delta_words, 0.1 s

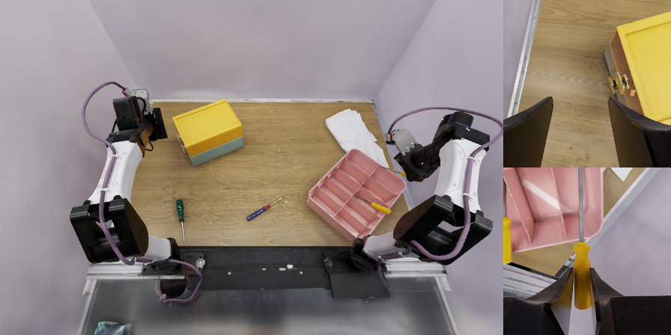R 517 666 356, 4 96 28, 75 -21 63, 17. L -345 647 522, -16 59 80, 98 0 19, 60. Camera 854, 0 87 50, 100 0 0

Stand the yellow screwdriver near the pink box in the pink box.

R right 21 near 12 tipnear 3 ccw 1 tipright 3 close 17 L right 0 close 1
